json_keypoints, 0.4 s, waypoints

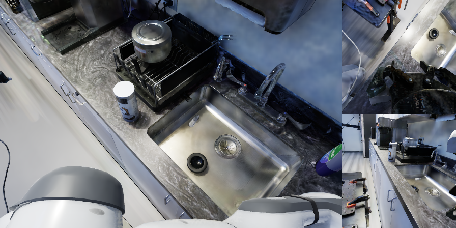R 420 -386 95, -2 29 -96, 82 55 15, 83. Camera 227 -191 798, 40 36 -84, 68 -74 1
{"arm": {"points": [421.6, -420.9, 209.5, 377.3, -414.4, 86.9, 461.8, -357.7, 102.6]}}

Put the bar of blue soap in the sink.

{"arm": {"points": [451.9, -496.1, 200.2, 406.2, -473.6, 79.9, 502.8, -439.5, 94.0]}}
